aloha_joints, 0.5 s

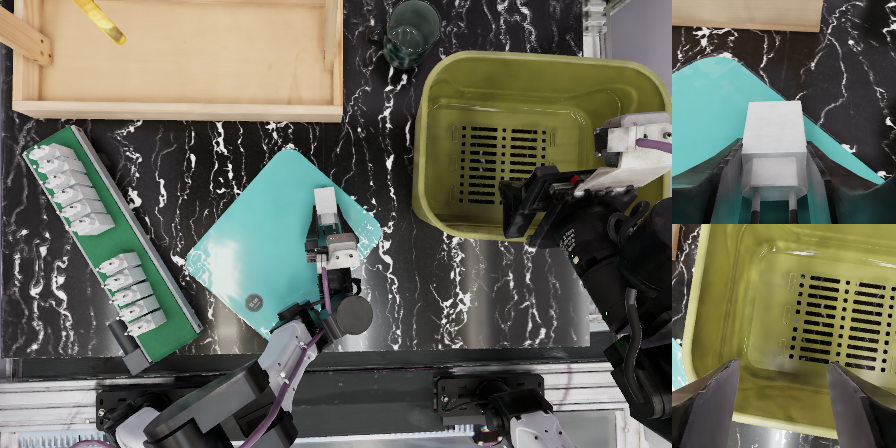R joints 9 77 79 -42 4 3, 363 -254 281, 78 6 -62, 8 -100 0, 57. L joints -61 132 54 64 -66 -12, 346 -10 36, 99 8 -9, 8 -100 -1, 36. Camera 313 0 741, 1 -4 -100, -2 -100 4
[-1.068, 2.299, 0.935, 1.117, -1.149, -0.210, 0.42, 0.162, 1.339, 1.377, -0.725, 0.064, 0.055, 0.65]

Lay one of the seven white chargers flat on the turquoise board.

[-1.066, 2.312, 0.930, 1.140, -1.139, -0.202, 0.39, 0.162, 1.339, 1.377, -0.725, 0.064, 0.055, 0.64]
